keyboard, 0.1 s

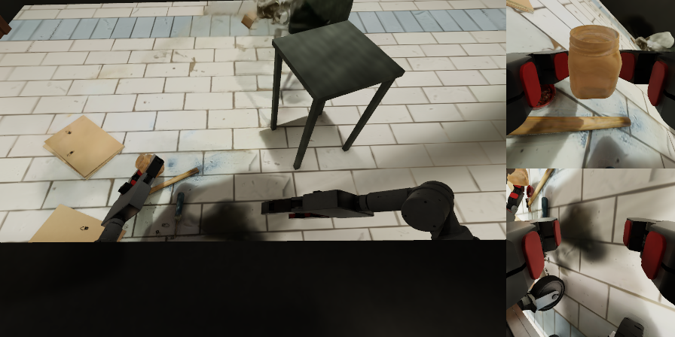R 91 791 292, -61 76 21, 79 61 8, 106. L -431 855 521, 1 35 94, 79 -58 20, 47. Base. Camera 941, 0 86 51, 100 0 0

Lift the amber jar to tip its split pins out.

L> d12 f1 s7 q3 l8 x11
